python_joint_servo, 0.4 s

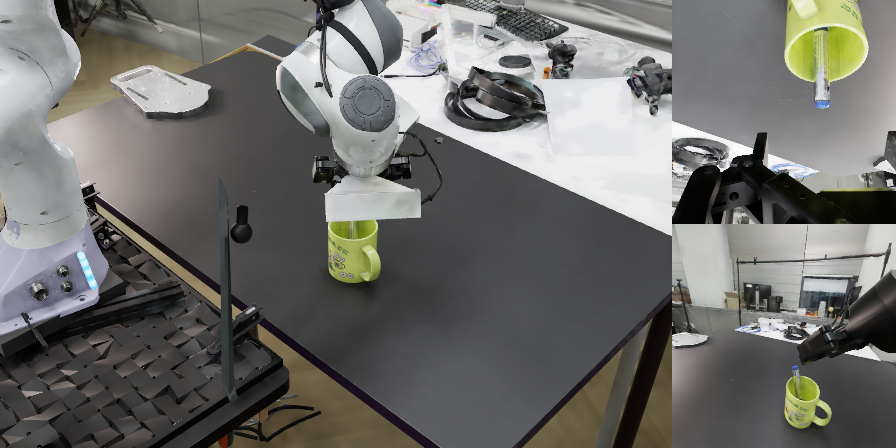R joints -54 9 6 -137 55 128 -139, 412 -259 200, 46 46 -76, -74 67 -4, 88. Camera -383 -1014 907, 57 58 -59, 72 -70 0
arm.servo_j([-0.946, 0.163, 0.109, -2.395, 0.966, 2.231, -2.422])
arm.gripper.move(0.088)

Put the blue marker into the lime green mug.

arm.servo_j([-0.949, 0.148, 0.100, -2.398, 0.921, 2.195, -2.378])
arm.gripper.move(0.089)
